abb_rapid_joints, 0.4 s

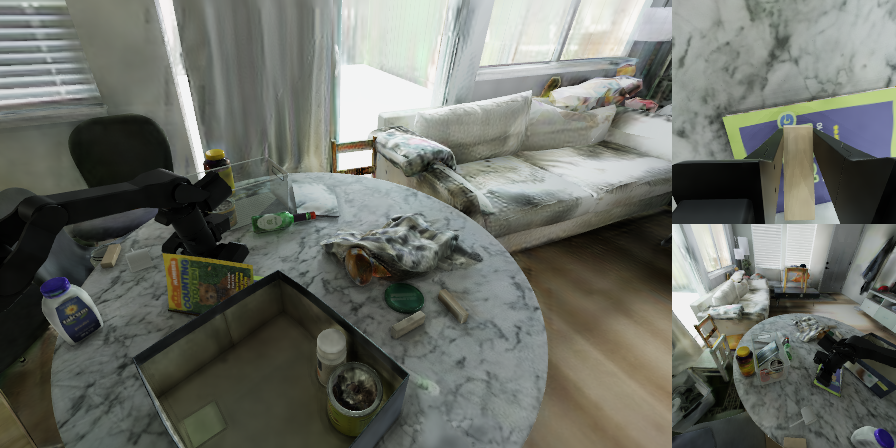R joints 4 145 131 -64 1 -11, 534 36 34, 20 -1 -98, 26 -96 6, 21. Camera 223 -507 562, 68 46 -57, 57 -82 1
MoveAbsJ [4.3,145.2,130.9,-64.4,1.5,-11.4], vmax, fine, tool0;
g_MoveTo 20.6;

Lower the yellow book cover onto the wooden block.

MoveAbsJ [4.2,145.2,129.4,-62.8,1.1,-11.5], vmax, fine, tool0;
g_MoveTo 13.5;
